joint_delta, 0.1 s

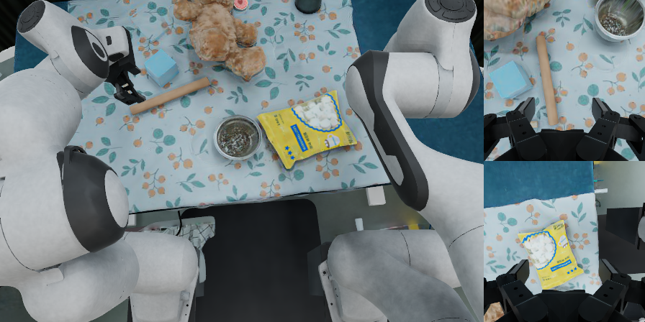R joints 0 -42 -1 -153 1 113 45, 332 -249 313, 2 2 -100, -100 2 -2, 85. L joints -3 -10 17 -145 -24 133 62, 439 297 197, 7 -34 -94, -97 -23 1, 71. Camera -49 29 1126, 30 1 -96, -1 -100 -1

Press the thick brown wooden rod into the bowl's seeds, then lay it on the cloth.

L491545520510405520562491
